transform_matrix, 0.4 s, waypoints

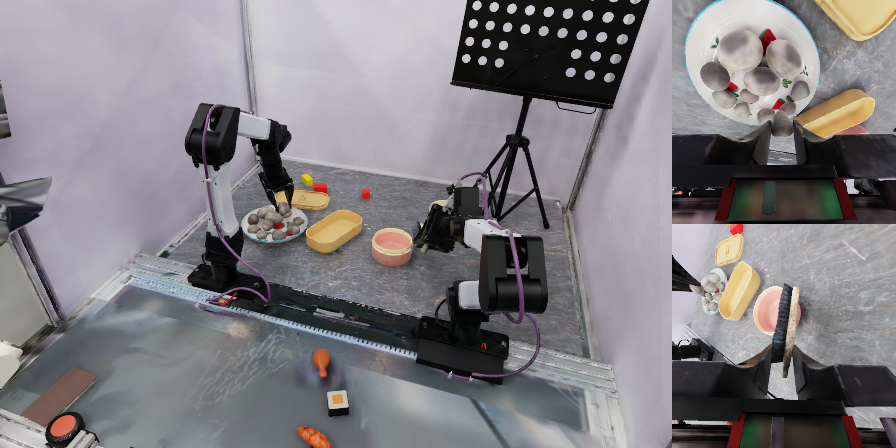R 218 -166 111, 65 54 -53, 29 -82 -49, 32. L 285 265 91, 17 -5 -98, 60 -79 14, 33. Camera -778 -256 817, 79 26 -56, 32 -95 0
right matrix: 0.701 0.288 0.652 0.218 -0.167 -0.823 0.543 -0.166 0.693 -0.490 -0.529 0.111; gripper: 0.032
left matrix: 0.782 0.600 0.168 0.285 0.615 -0.787 -0.049 0.265 0.103 0.142 -0.985 0.091; gripper: 0.033

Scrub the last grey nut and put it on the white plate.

right matrix: 0.511 0.016 0.859 0.230 -0.084 -0.994 0.069 -0.194 0.855 -0.108 -0.507 0.091; gripper: 0.000
left matrix: 0.763 0.632 0.135 0.284 0.640 -0.768 -0.026 0.267 0.087 0.106 -0.991 0.038; gripper: 0.000
